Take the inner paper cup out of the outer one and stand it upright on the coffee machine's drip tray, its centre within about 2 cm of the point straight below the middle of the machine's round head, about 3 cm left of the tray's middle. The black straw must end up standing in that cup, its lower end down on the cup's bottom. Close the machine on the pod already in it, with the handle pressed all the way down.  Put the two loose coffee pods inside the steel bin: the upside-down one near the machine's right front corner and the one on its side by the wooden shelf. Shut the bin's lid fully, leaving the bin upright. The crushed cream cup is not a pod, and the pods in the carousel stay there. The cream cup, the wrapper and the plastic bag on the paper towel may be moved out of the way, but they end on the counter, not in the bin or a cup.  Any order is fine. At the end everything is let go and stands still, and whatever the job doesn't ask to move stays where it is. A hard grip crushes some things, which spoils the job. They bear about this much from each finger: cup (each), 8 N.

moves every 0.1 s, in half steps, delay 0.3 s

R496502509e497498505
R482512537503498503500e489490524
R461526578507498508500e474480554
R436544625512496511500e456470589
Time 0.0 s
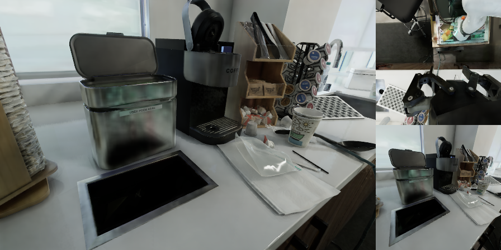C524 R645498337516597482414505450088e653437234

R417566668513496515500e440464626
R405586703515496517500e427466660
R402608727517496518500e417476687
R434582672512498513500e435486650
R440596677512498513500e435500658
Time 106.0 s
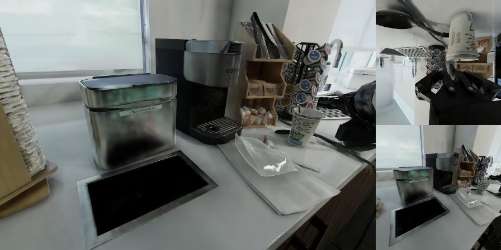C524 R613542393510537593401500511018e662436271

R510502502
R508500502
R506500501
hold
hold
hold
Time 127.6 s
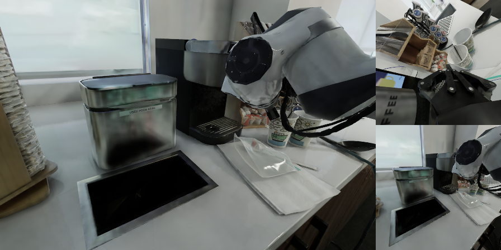C524 R566541387551542575539566436001e603441275

R519500478465492454500e489506502
R517500479465492456500e489504502
R517498479468494460500e491504502
R517498479469494463500e492504500
R514498481471496465500e492504500
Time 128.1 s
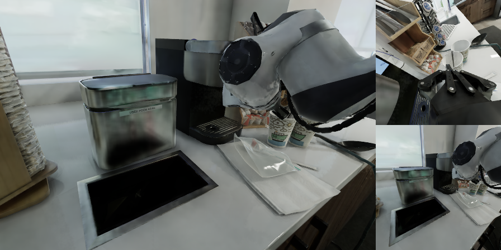C524 R569543384557544570559537428001e602441275

R514496481474496470500e494504501
R512496482475496472500e494504501
R512496482479498475500e494502501
R512494484482500478500e496502501
R509494486487500483500e496502501
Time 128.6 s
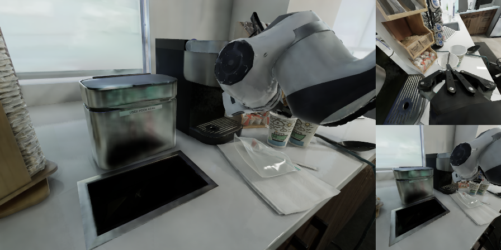C524 R571544382561545565568513428001e601442275

R507492487490502488500e496502499
R506492489494502491500e498502500
R506490489496504491500
R506490491497504493500
R506490491497504493500
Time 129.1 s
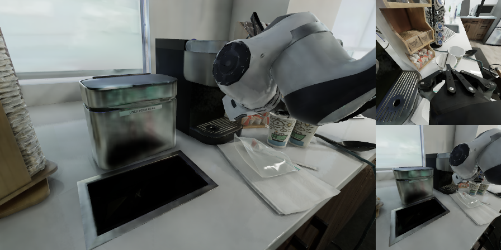C524 R571545381563545564570503429001e600442276

R504492493499504496500
R501496494
hold
hold
hold
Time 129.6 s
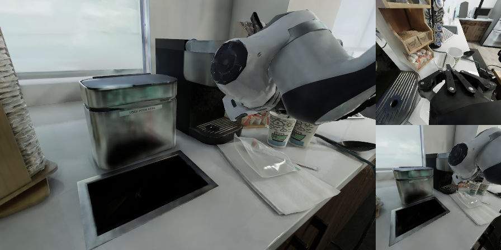C524 R572544380565544562569500428001e600442275

hold
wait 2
R502504502500500500540
R500508502500500500540
R500516502500500500540
R499524504500498500540
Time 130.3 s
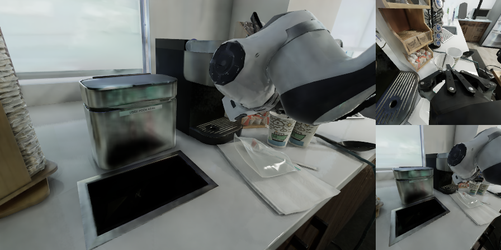C524 R572544380565544562569500427004e599442276

R497530505500498500540
R496534507500498502540
R496540509501498504540
R497546512501498506539
R504552517501500506529
